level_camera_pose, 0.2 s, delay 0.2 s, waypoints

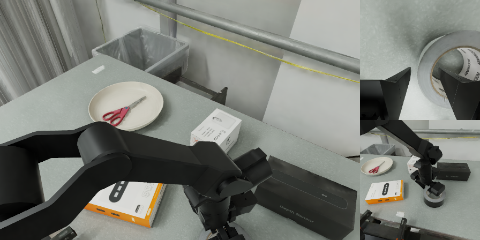R 71 544 220, 9 99 4, 38 0 -93, 47. Camera 581, 0 70 72, 100 0 0
R518636305509599504538500407047

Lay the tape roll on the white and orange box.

R518636305510599504538500408005
